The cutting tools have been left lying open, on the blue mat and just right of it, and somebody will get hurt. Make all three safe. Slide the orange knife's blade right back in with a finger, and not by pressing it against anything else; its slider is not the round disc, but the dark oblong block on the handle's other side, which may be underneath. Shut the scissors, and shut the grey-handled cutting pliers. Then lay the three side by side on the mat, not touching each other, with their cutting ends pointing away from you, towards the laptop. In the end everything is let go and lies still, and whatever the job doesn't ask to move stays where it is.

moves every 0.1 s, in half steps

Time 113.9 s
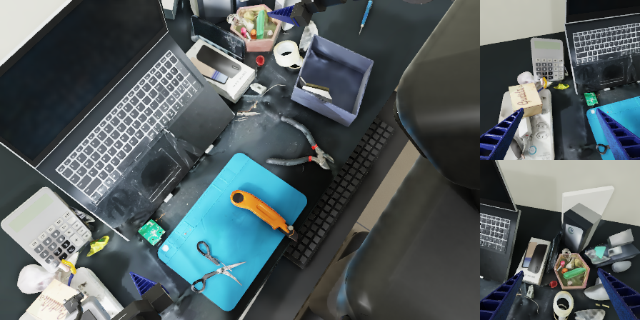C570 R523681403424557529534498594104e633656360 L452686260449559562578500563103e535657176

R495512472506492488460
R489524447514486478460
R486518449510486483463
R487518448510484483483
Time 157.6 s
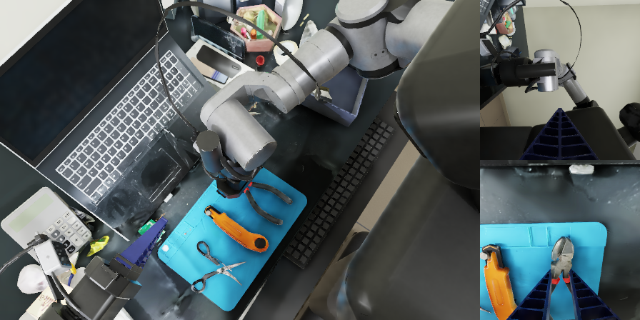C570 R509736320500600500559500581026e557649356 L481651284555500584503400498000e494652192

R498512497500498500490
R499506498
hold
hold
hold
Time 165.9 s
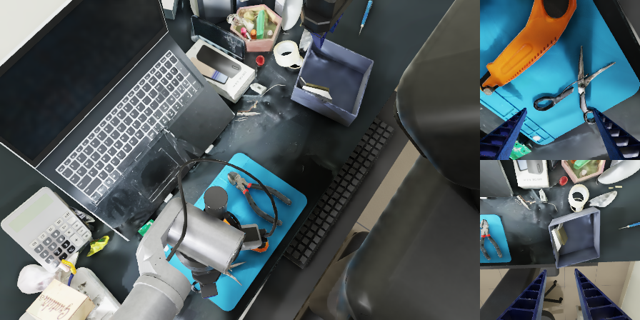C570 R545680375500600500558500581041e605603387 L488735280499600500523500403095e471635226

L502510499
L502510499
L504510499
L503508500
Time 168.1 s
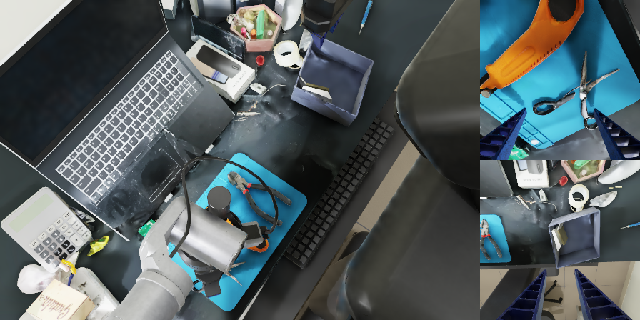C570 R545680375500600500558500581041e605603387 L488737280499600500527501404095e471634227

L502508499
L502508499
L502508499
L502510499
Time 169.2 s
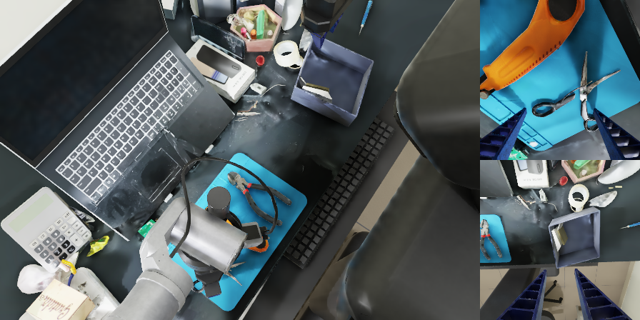C570 R545680375500600500558500581041e605603387 L488738280499600500528500404095e471635228

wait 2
L500500500
hold
L500502500
L500504500
L500504500
L500504500
L502506499
L502506499
L502506499e497492507
L500500500
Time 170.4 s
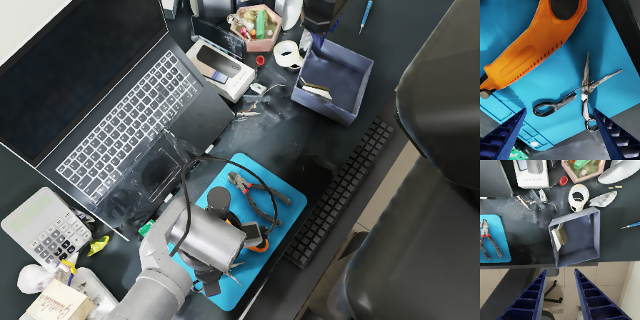C570 R545680375500600500558500581041e605603387 L488738280499600500528500404095e471634228

hold
hold
hold
L500502500500500500460
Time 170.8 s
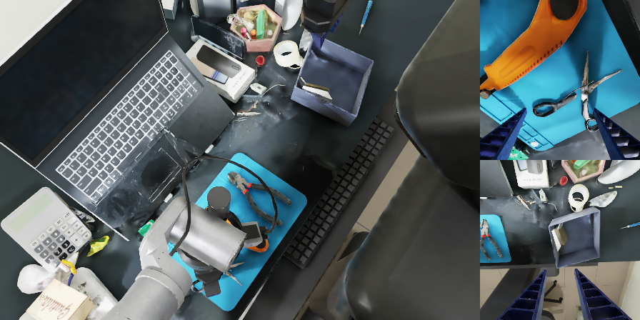C570 R545680375500600500558500581041e605603387 L488738280499600500527500404089e471634229

L500502500500500500460
L498502501500500500460
L500500500500500500460
L500500500500500500460
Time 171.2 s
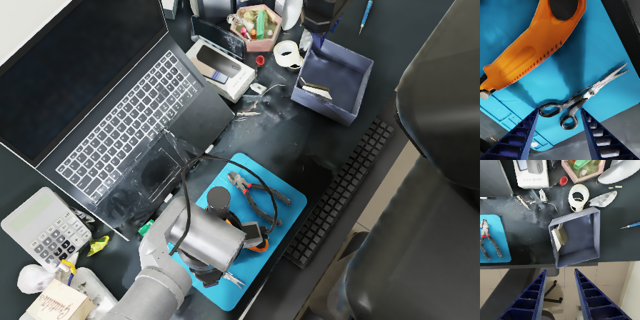C570 R545680375500600500558500581041e605603387 L488738280500600500528500404060e471633229

L500500500500500500460
L500500500500500500460
hold
L500458500
L500416500
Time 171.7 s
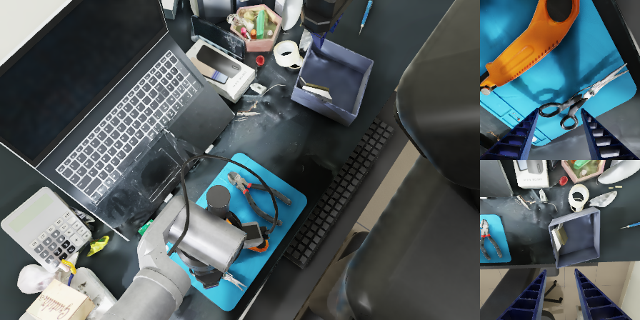C570 R545680375500600500558500581041e605603387 L488733279500600499528499404060e470631228

L499436506
L501478504
hold
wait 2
L500500500500454500490
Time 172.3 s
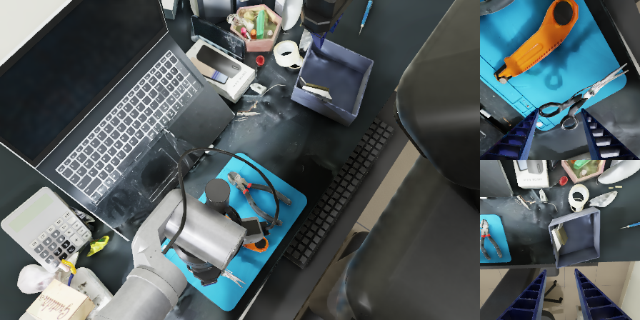C570 R545680375500600500558500581041e605603387 L488727280499600500534500406060e469628227

L502500499500410500490
L503500500502398499490
L501500502502398499490
L501502502500398500490e512540486
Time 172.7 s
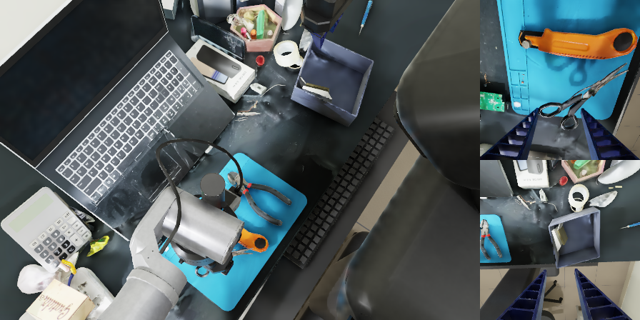C570 R545680375500600500558500581041e605603387 L488727280499600500589501455060e470632225

L501502502499398498490e516544484
L504502502500396497490
L501500502502396499490
L503500500502398499490
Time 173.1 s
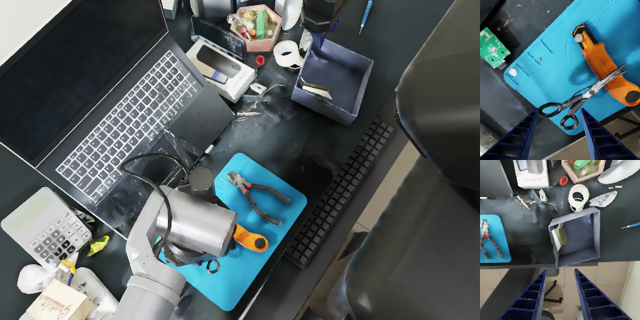C570 R545680375500600500558500581041e605603387 L488727280499600500595501531060e473639222

L500502500502398499490
L501502502502396499490e520538481
L503502500502396499490e524542478
L503502500500398497490
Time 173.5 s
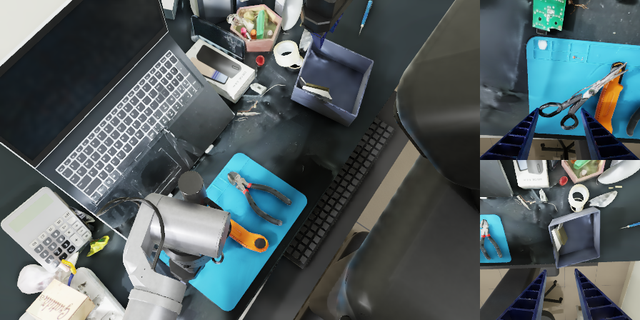C570 R545680375500600500558500581041e605603387 L488727280499600500545500589060e476645218

L503500500500398497490
L518500484500426500490
L538500468500456500490
L545504463500464497490
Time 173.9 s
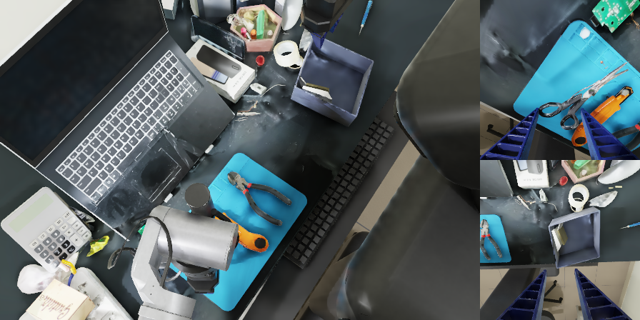C570 R545680375500600500558500581041e605603387 L492728276499600500496500600060e480649213

L537508466500466497490
L522506479499480498490
L511516492
L503526498
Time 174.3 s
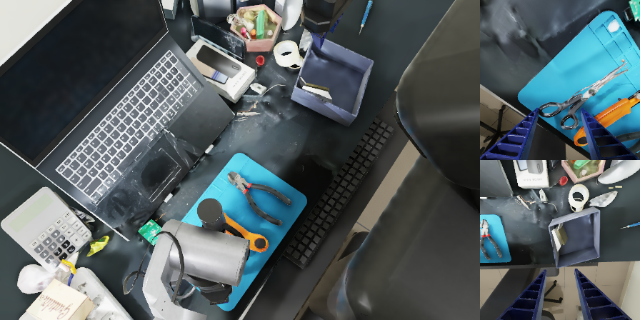C570 R545680375500600500558500581041e605603387 L496729273500600500484500599060e482650209

L508530494
L507524495500498500490
L506520498
L506516498
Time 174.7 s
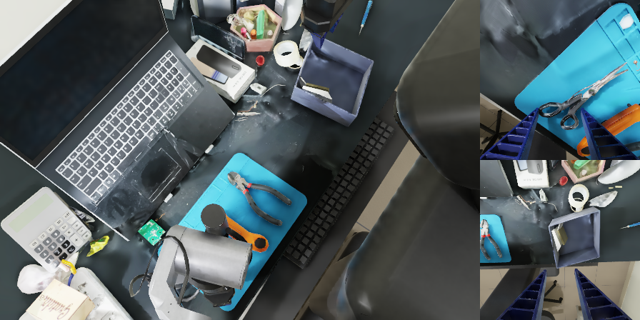C570 R545680375500600500558500581041e605603387 L497734272500600500483500599060e484652209

L505514497
L503512498
L503512498
L504512499
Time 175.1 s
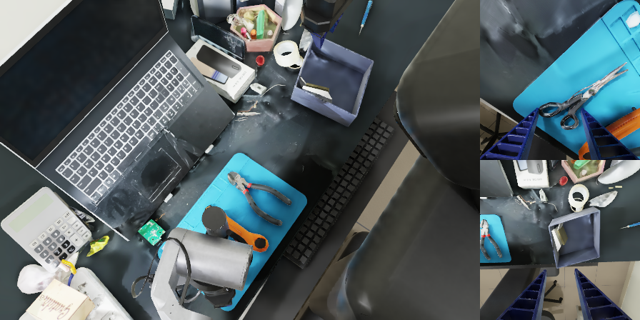C570 R545680375500600500558500581041e605603387 L497737272499600500483500599060e484653209

L503512498
L503506498
hold
hold
hold
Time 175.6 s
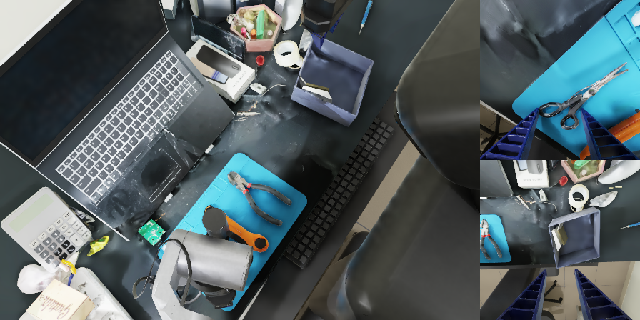C570 R545680375500600500558500581041e605603387 L497738272500600500483500599060e485653209

L503502500500498500517
L501502502500498500517
L503500500502500499514
hold
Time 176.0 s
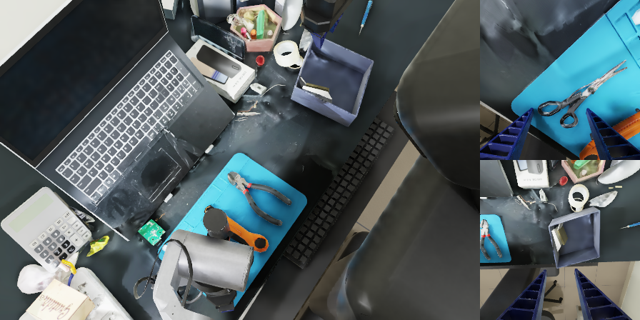C570 R545680375500600500558500581041e605603387 L498738272500600500482500598076e485653208

hold
hold
hold
L497454500
L497410500
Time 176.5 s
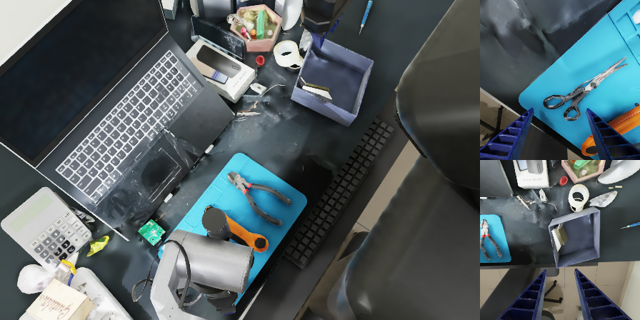C570 R545680375500600500558500581041e605603387 L498732271501600500482501598076e483651207

L473398493
L457406477
L443410465
L443410465
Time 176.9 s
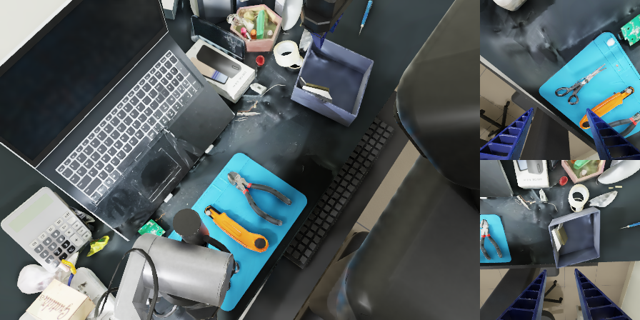C570 R545680375500600500558500581041e605603387 L490713265501600500482500598076e479637201

L442410463
L443412465
L443412465
L443412465
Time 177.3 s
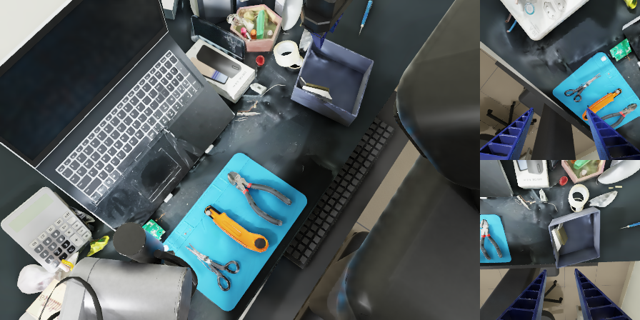C570 R545680375500600500558500581041e605603387 L479694257501600500483500599076e478621192

L463450479
L485486496
hold
hold
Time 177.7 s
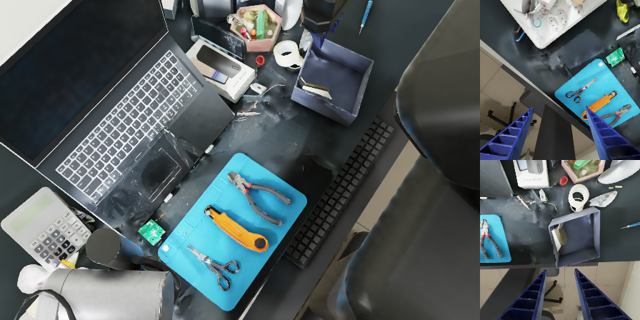C570 R545680375500600500558500581041e605603387 L476690255500600501482499598076e479615190

hold
hold
hold
hold
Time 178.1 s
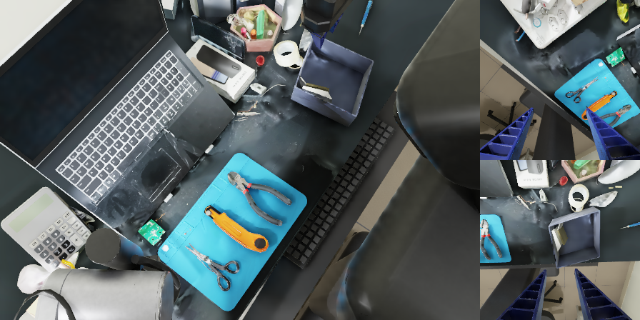C570 R545680375500600500558500581041e605603387 L476690255500600501482499598076e479615190

hold
hold
hold
hold
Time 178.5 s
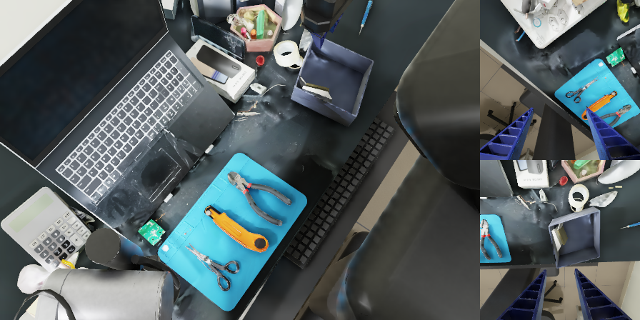C570 R545680375500600500558500581041e605603387 L476690255500600501482499598076e479615190

hold
hold
hold
hold
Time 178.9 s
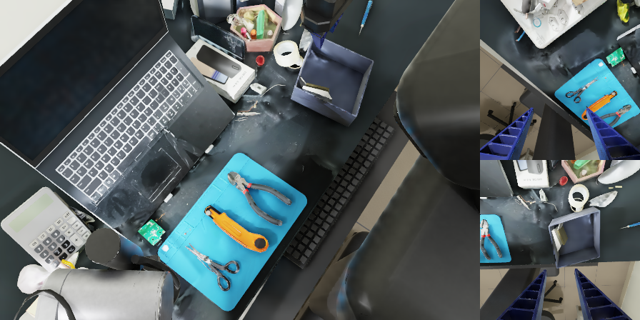C570 R545680375500600500558500581041e605603387 L476690255500600501482499598076e479615190

done
